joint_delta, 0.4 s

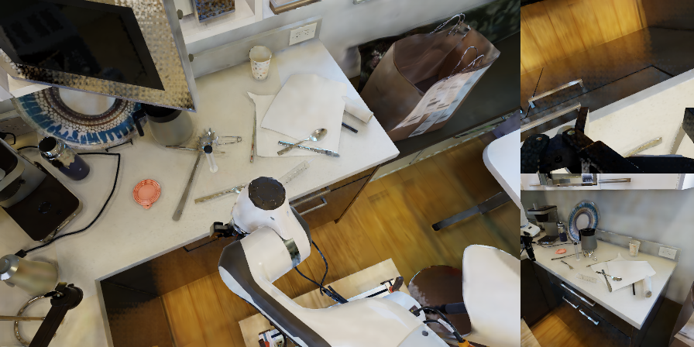R joints 10 -37 18 -151 24 124 29, 335 221 164, 9 21 -97, 28 93 23, 88. Camera 108 236 1030, 40 -15 -90, -35 -94 0

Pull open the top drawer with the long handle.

R474588576540364464515491
